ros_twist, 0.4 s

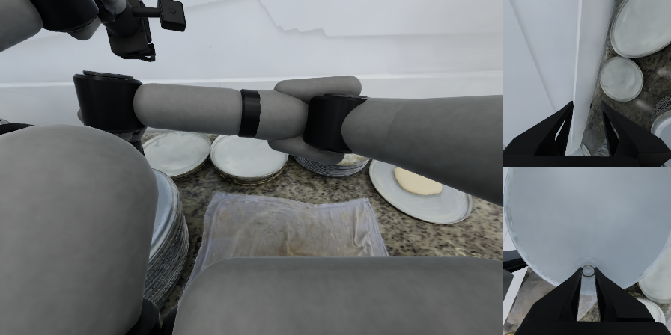R 305 318 285, -16 26 -95, 87 49 -1, 21. L 559 297 491, 77 6 -64, -62 -15 -77, 46. Base. Camera 63 60 609, 70 0 -72, 0 -100 -1

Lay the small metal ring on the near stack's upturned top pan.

right_twist: {linear: {x: -0.034, y: 0.096, z: -0.019}, angular: {x: 0.02, y: 0.02, z: 0.01}}
right_gripper: {position: 0.016}
left_twist: {linear: {x: 0.000, y: 0.000, z: 0.000}, angular: {x: 0.00, y: 0.00, z: 0.00}}
left_gripper: {position: 0.045}
cmd_vel: {linear: {x: 0.000, y: 0.000}, angular: {z: 0.000}}
